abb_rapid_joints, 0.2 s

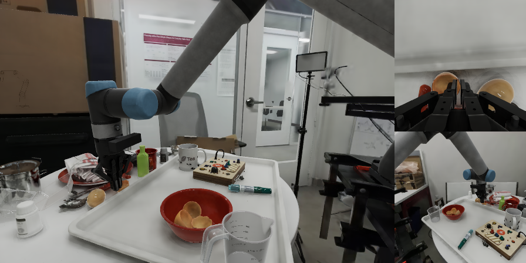R joints -182 -37 83 -136 -95 -180, 716 89 43, 0 -10 -100, 4 99 -10, 5. Camera 275 488 307, 39 -90 -18, -92 -40 1
MoveAbsJ [-181.8,-36.8,83.1,-136.4,-95.4,-179.6], vmax, fine, tool0;
g_MoveTo 5.3;

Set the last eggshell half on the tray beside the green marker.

MoveAbsJ [-180.7,-38.4,82.6,-134.7,-94.8,-178.7], vmax, fine, tool0;
g_MoveTo 0.0;
